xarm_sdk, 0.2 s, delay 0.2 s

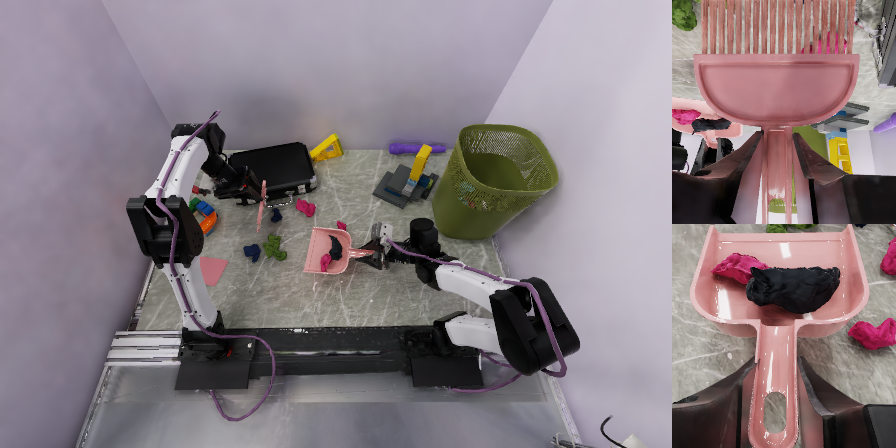R 228 -84 108, 20 94 -27, 98 -18 11, 26. L 391 212 176, 0 -37 -93, 100 -4 1, 22. Camera -122 7 858, 52 -3 -86, -2 -100 2
right.set_servo_cartesian([227.7, -84.4, 108.0, 158.6, -73.3, 100.3])
right.set_gripper_position(253)
left.set_servo_cartesian([390.6, 212.5, 175.7, 179.3, 22.0, 87.4])
left.set_gripper_position(213)

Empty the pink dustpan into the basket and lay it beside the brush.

right.set_servo_cartesian([257.4, -130.0, 119.6, 151.8, -72.2, 99.9])
right.set_gripper_position(0)
left.set_gripper_position(0)
